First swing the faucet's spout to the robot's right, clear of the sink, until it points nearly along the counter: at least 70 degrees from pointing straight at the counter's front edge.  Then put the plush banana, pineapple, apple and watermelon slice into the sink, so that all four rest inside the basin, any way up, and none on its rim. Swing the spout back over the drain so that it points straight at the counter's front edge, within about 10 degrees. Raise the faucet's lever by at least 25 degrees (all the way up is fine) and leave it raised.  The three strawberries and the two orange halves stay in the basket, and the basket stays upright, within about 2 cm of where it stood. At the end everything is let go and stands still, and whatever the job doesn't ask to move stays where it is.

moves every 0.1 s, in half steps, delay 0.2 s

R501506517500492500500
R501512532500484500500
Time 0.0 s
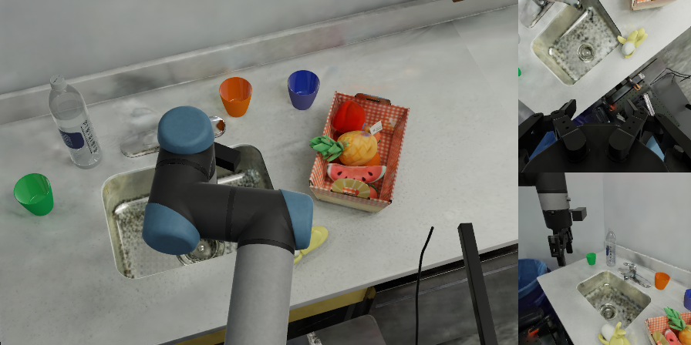C559 R471765382499600497591500459085

R502524567500466500495
R503532589500454500495
R505544617500440500490
R506548625502436499495
R505550632503434501490
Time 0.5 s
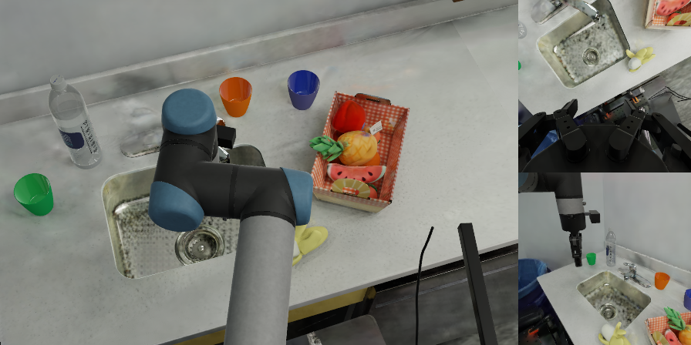C559 R471769395500600498598500481080

R505548632503434501495
R503548633500432500490
R505550632500432500495
R504546619500438500492
R503542608500444500500
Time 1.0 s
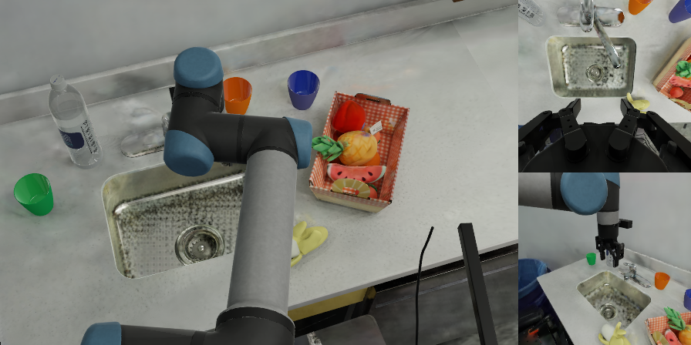C559 R473780426500600500595500532068

R502530578500460500495
R501524556500472500500
R500512524500488500500
R498508510
hold
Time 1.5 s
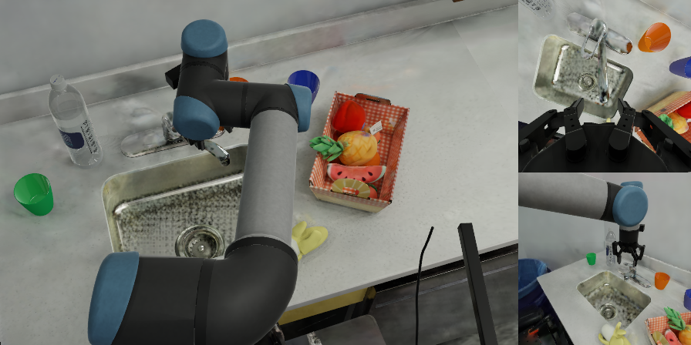C559 R474787445500600500578500563060

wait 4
R502520499500498500500
R503538501500494500500
R504562500500492500500
R505572502498492501500
R508572503498494501486
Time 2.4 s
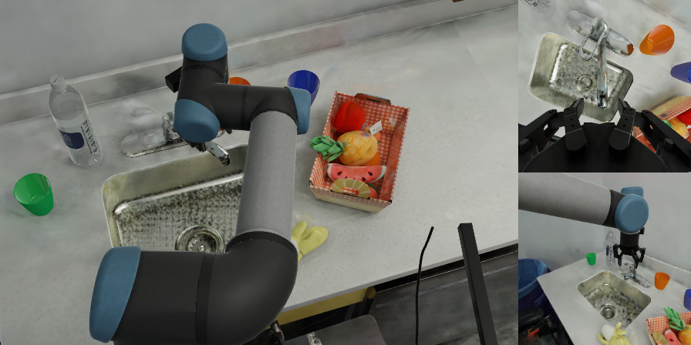C559 R473792446500600501576500565060

R510562507500494500486
R521536517500484500474
R530518528500474500487
R545502550500458500488
R550502563500448500500
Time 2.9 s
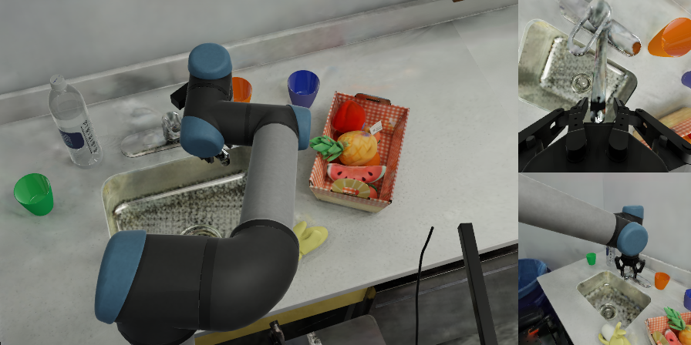C559 R476804448500600500570500572040

R551500582500438500500
R547502589498436501500
R538500597500434500500
R529500599500434500500
R517500600500434500500
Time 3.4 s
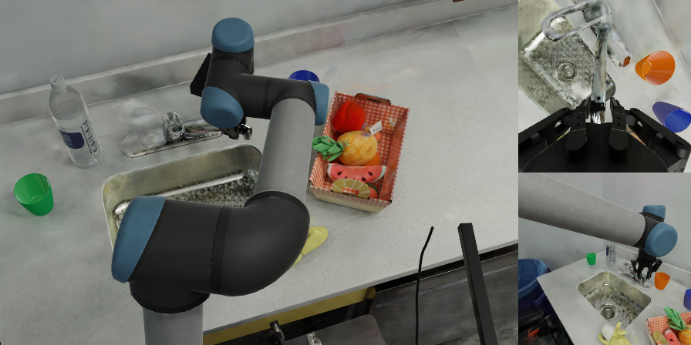C559 R485804465500600500532500595034

R507502598498436501500
R502502576500450500500
R497502556500462500500
R497502528500482500500
R498500514500492500500
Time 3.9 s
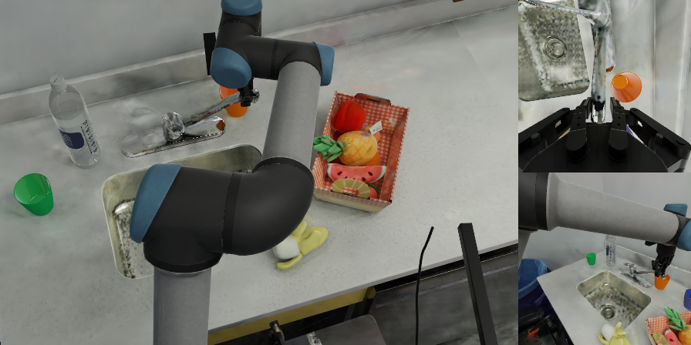C559 R488804485500600500485500599034

R500502500
hold
hold
hold
hold
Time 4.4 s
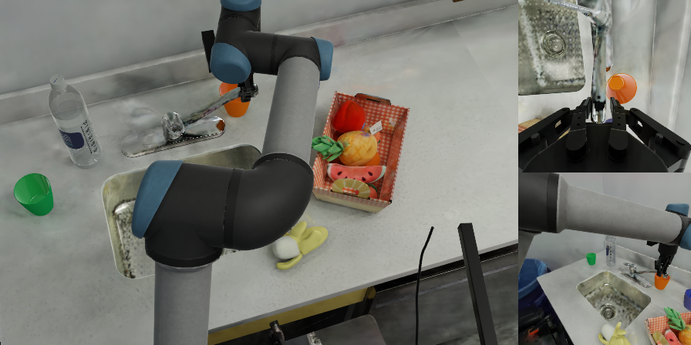C559 R488805488500600500480500598034

R500478500
R500456500
R505422482500498500500
R509400463500496500500
R525422414500490500510
R536458376500486500510
R546490350502482499516
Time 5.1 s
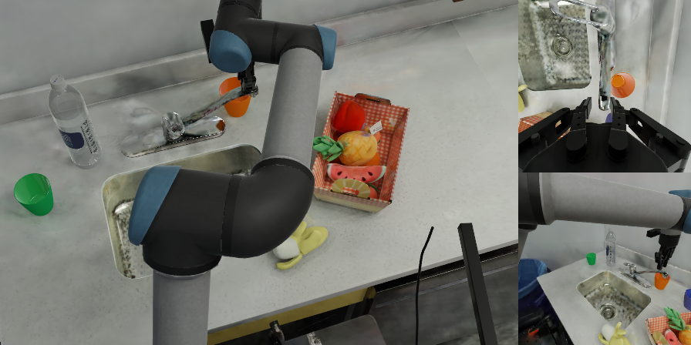C559 R489792483500600499478500597034

R544490350502484499507
R545502352502484499514
R545508352500484500508
R546524354500482500515
R544530355502482499508
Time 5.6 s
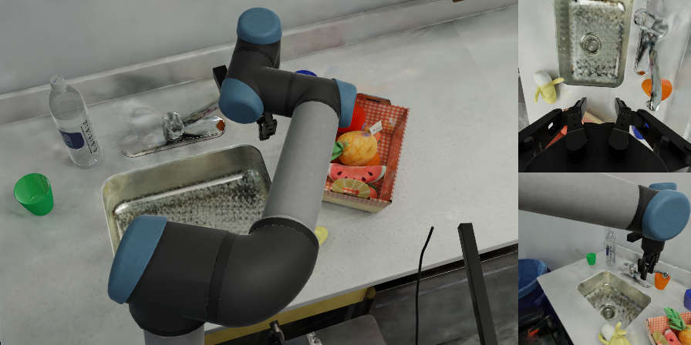C559 R497790450500600499465501594054

R543542357502484499514
R541546358502484499507
R539550368500484500512
R537546378500484500506
R528534412500490500508
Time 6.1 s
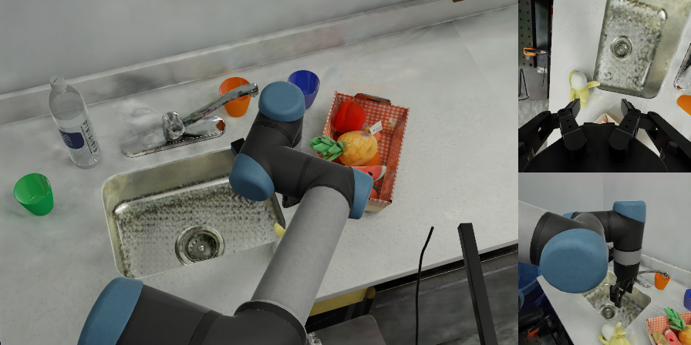C559 R507799417500600500452500588072

R519524436502494499500
R511510471
R505504487
hold
hold
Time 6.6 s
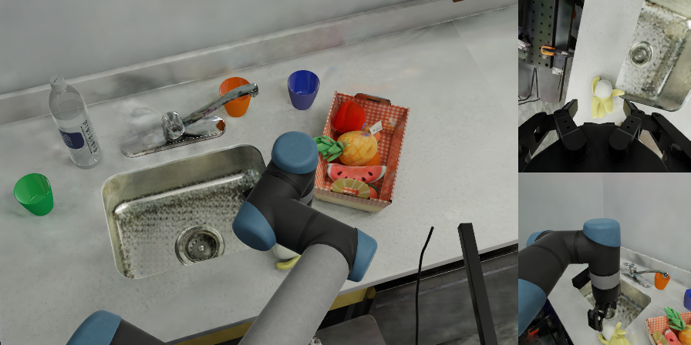C559 R511806401500600500446500584080

hold
R500518500
R500540500500504500500
R496570500500506500500
R493586499498510501500
R493580499498506501500
R497562497
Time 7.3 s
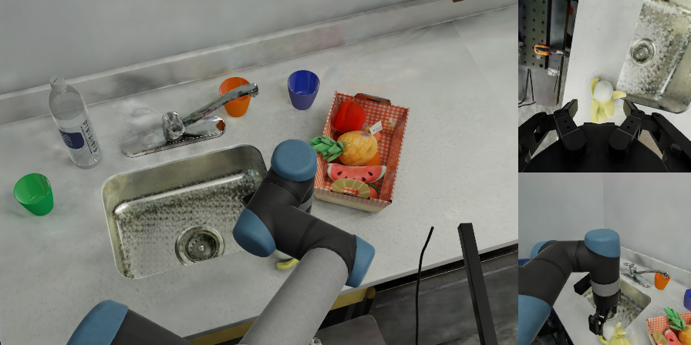C559 R511814401500600500449500586080

R499548498
R499546498
R499544498
R499542498
R499526498500500500460
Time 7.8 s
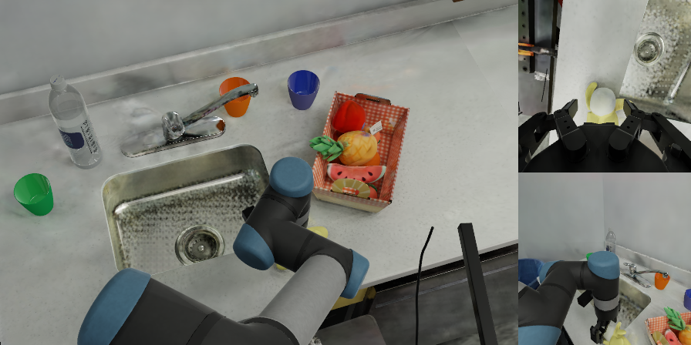C559 R511827401500600500450500587080

R499512498500500500460
R499502498500500500460
R499502498500500500460
R499502498500500500460
R499502498500500500460
